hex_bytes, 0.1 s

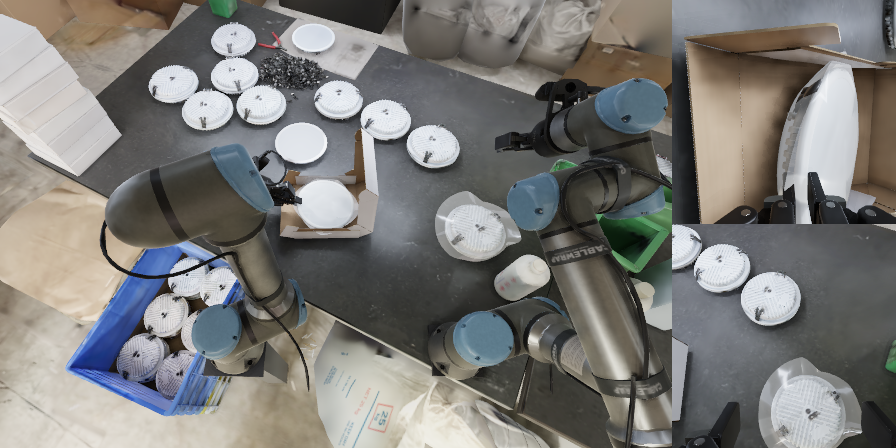R 425 620 518, 2 87 49, 100 -1 -3, 88. L -109 985 595, 77 63 2, 63 -77 2, 13. Camera 1041, 2 89 46, 100 -2 0

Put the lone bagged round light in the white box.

8008008008008008000007FE7D881985E804803FF6
